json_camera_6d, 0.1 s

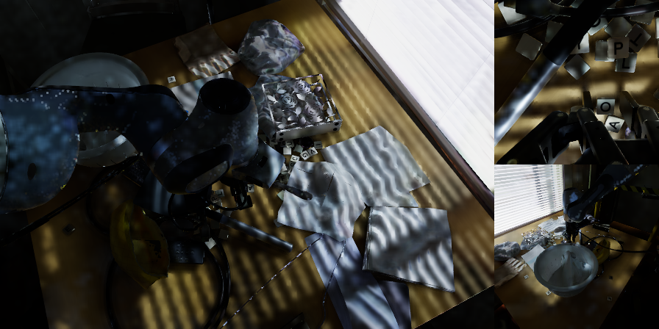R -19 64 813, 3 47 88, -29 -84 46, 34. Camera 768, -3 -46 -89
{"arm": {"position": [-0.019, 0.064, 0.813], "rotation": [-0.957, 0.269, -0.112, -0.290, -0.841, 0.456], "gripper": 0.034}}

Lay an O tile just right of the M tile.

{"arm": {"position": [-0.016, 0.064, 0.818], "rotation": [-0.954, 0.277, -0.114, -0.298, -0.843, 0.448], "gripper": 0.033}}
